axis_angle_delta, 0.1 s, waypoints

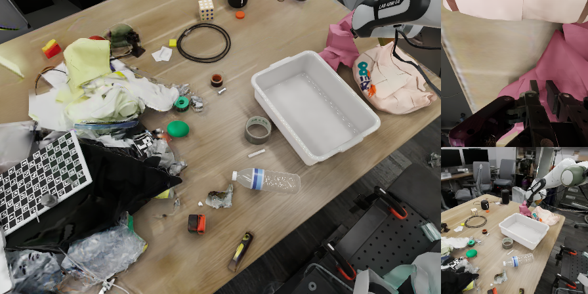R 649 -503 90, 30 -25 -92, 18 96 -20, 11. Camera 310 406 826, 35 -28 -89, -62 -78 0

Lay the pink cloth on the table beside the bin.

position: 0.9 -0.4 -1.7; rotation: -0.31 -0.91 0.28 2.0; gripper: 0.0
